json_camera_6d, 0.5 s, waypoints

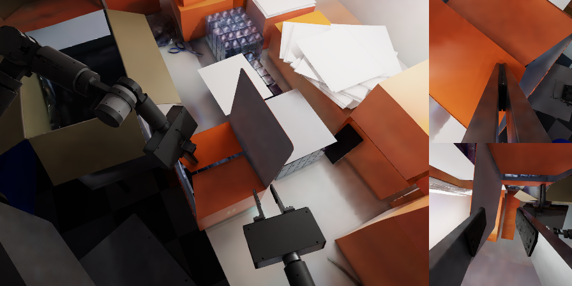R 124 125 686, -23 -72 66, -96 28 -3, 37. L -66 53 827, 43 59 69, -44 80 -41, 0. Camera 958, 0 -46 -89
{"right": {"position": [0.124, 0.125, 0.686], "rotation": [0.158, 0.640, 0.752, -0.961, 0.276, -0.033], "gripper": 0.037}, "left": {"position": [-0.066, 0.053, 0.827], "rotation": [0.792, 0.126, -0.598, -0.438, 0.799, -0.412], "gripper": 0.000}}

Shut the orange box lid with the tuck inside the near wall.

{"right": {"position": [0.171, 0.077, 0.683], "rotation": [-0.060, 0.550, 0.833, -0.974, 0.150, -0.169], "gripper": 0.045}, "left": {"position": [-0.103, 0.049, 0.756], "rotation": [0.838, -0.033, -0.545, -0.249, 0.865, -0.436], "gripper": 0.000}}
